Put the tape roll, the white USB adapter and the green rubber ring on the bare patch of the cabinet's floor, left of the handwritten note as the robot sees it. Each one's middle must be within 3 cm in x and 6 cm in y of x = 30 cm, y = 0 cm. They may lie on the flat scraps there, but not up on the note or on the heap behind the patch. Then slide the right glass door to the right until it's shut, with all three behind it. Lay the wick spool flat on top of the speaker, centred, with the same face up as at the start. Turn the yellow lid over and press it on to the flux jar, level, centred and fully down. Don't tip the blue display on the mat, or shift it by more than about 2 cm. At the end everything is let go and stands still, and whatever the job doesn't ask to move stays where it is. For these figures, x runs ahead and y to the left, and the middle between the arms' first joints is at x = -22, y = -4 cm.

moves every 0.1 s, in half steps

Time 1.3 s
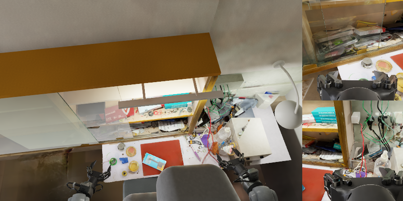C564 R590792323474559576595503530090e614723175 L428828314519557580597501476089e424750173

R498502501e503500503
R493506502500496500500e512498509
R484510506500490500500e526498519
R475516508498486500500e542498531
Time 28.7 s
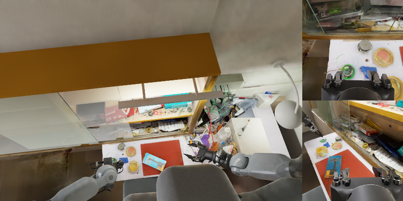C564 R544816329427558536544500590060e646696280 L441842316495590543599500513059e379737237

L455552483494494501500
L478548505
L498528508
L496510501e504510493
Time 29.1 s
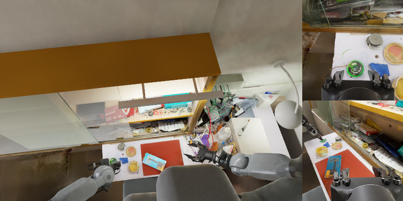C564 R544816329427558536544500590060e646696280 L437849316494591541599500515061e380738236

Le502504492
hold
hold
hold
L497514503
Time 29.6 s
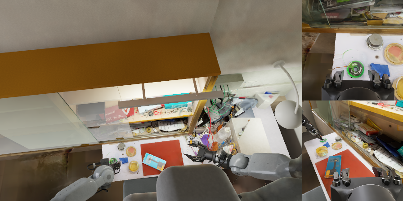C564 R544816329427558536544500590060e646696280 L437849317494591541599500515061e380739235

L496528509
L496530509
L498522510
L499510506502500500492
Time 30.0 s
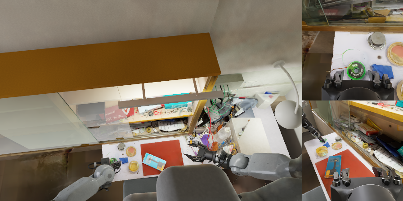C564 R544816329427558536544500590060e646696280 L436854318494591541599500515061e382742236

L500504502502500500492
L500502500500500500484
L498502500500500500484
L500500500500500500488
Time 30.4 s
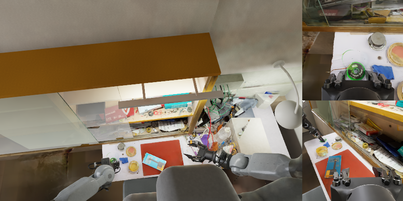C564 R544816329427558536544500590060e646696280 L436855319493591542599500515046e382742236

L500500498500500500492
L500500498500500500493
L500500498500500500493
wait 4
L504478507
L507456514
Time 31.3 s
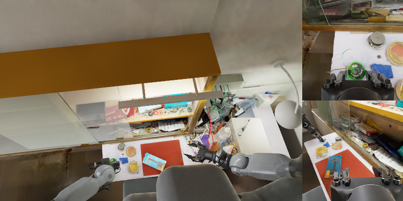C564 R544816329427558536544500590060e646696280 L437853318493591541599501515046e382743237

L519450548
L530458569
L543474587
L539490592
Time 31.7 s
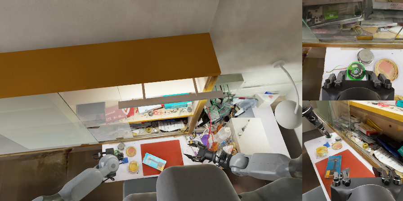C564 R544816329427558536544500590060e646696280 L444846331494591541599501514046e385748242

L532504580
L523510567
L508516535
L499518514
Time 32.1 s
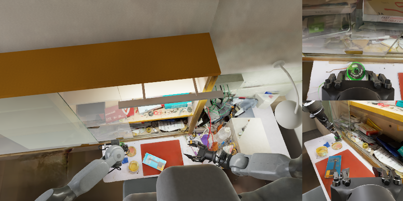C564 R544816329427558536544500590060e646696280 L448848342494591542599500515046e391756249

L495514503e497494514
L500504502e497492514
hold
hold
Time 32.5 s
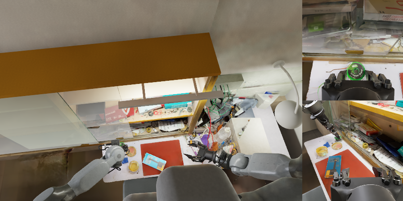C564 R544816329427558536544500590060e646696280 L448849342494591542599500515046e391755251

hold
L498500500500500500514
L498502500500500500513
L500500502500500500509
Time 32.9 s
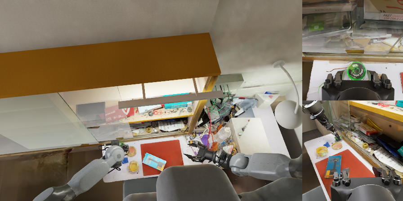C564 R544816329427558536544500590060e646696280 L448850341494591542599500515057e391755250

hold
hold
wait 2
L501486496
L502472492
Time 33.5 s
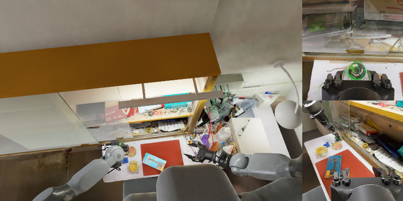C564 R544816329427558536544500590060e646696280 L448848341493591541599500515058e390755250

L504454491
L505446487
L506450491
L506458493e484474508
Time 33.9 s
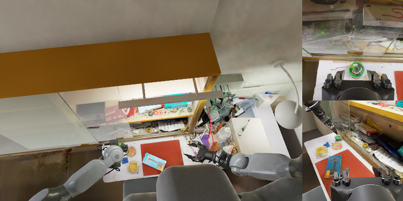C564 R544816329427558536544500590060e646696280 L448839339493591541599500515058e388751249

L517482488498502500506e492484515
L527500484498504501506
L555518468494508499514
L570522459492512498512
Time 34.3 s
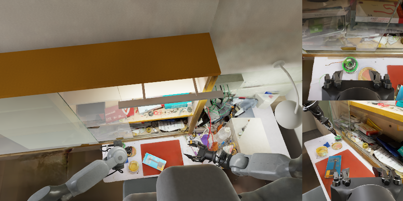C564 R544816329427558536544500590060e646696280 L455839335495592539599501511069e389752252

L564538466492512498514
L550550481494508499509
L522550495496504501505
L503542505e507502520
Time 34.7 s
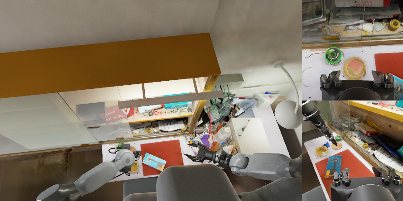C564 R544816329427558536544500590060e646696280 L464848332498593536600500506080e394758254

L493524504e498494516
L495506503
hold
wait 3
L499516506
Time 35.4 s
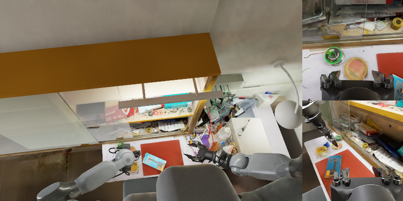C564 R544816329427558536544500590060e646696280 L464850332497593536600501506080e394757256

L500530510502500499500
L498530510
L497526505
L499514504500498502492
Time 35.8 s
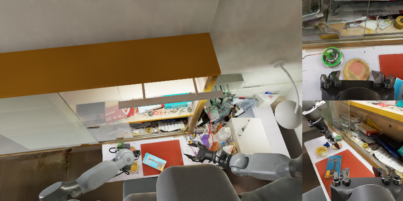C564 R544816329427558536544500590060e646696280 L463855335497593537600501506079e395758257

L500506500500500502492
L502502499500500500484e498494508
L500502500500500500484
L498500501500500500487
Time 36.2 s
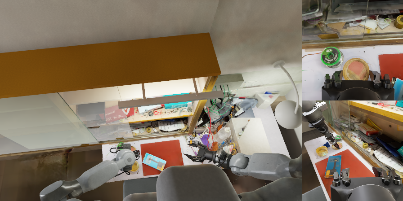C564 R544816329427558536544500590060e646696280 L464855335497593537600501506066e395758258

L498500500500500500491
L500500498500500500492
L500500498500500500492
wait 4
L500476498
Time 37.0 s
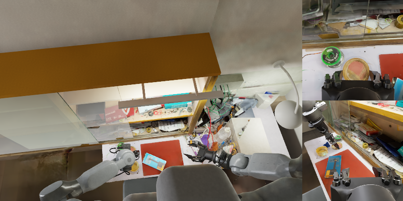C564 R544816329427558536544500590060e646696280 L463855334497593537600501507066e394757257

L501454496
L515428497500496482490
L524416494499490463490
R486498497492500508500 L527424492499484444490
